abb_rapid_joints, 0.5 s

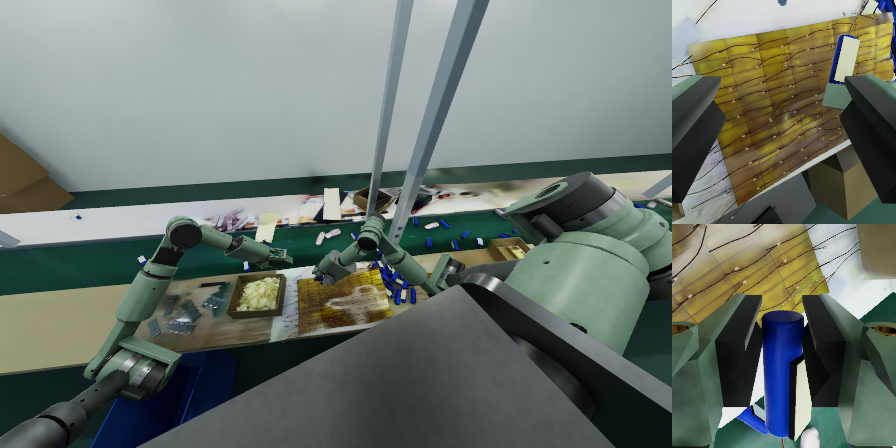R joints 116 -89 -105 -110 25 100 -94, 462 -108 134, 32 35 -88, 59 65 48, 18. L joints 42 99 -66 -84 -49 92 -37, 536 2 211, -5 -61 -79, -37 -73 58, 53. Torso joints 688. Base. Head -24 45. Camera 101 -23 811, 65 -28 -71, -40 -92 0
T_ROB_R: MoveAbsJ [116.4,-88.7,-105.1,-109.9,24.8,99.6,-94.3], vmax, fine, tool0;
T_ROB_R: g_MoveTo 18.1;
T_ROB_L: MoveAbsJ [42.1,98.6,-65.6,-84.1,-49.1,92.0,-37.2], vmax, fine, tool0;
T_ROB_L: g_MoveTo 53.2;
Set_torso [688.0];
Set_base [0.0,0.0,0.0];
Set_head [-23.9,44.9];

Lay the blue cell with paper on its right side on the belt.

T_ROB_R: MoveAbsJ [130.2,-91.4,-115.8,-102.0,22.6,105.3,-104.2], vmax, fine, tool0;
T_ROB_R: g_MoveTo 0.0;
T_ROB_L: MoveAbsJ [39.4,100.1,-59.7,-79.0,-50.5,87.4,-37.7], vmax, fine, tool0;
T_ROB_L: g_MoveTo 36.9;
Set_base [0.0,-0.1,0.0];
